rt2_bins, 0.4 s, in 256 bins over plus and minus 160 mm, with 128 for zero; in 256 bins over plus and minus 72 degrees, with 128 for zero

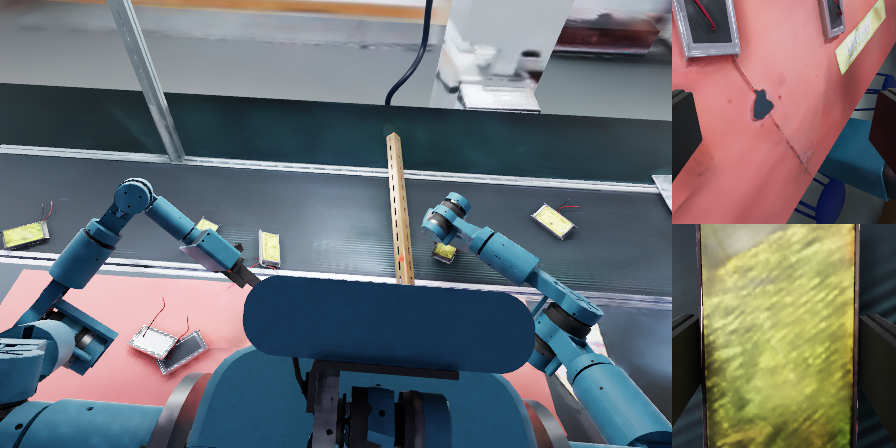R 654 -256 33, 34 -17 -92, -44 -90 0, 58. L 409 244 158, -21 -69 -70, -41 -58 70, 72. Camera -63 23 953, 64 3 -77, 7 -100 2

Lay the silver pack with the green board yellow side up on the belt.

0 129 129 118 128 128 128 89 104 215 111 130 96 75 0
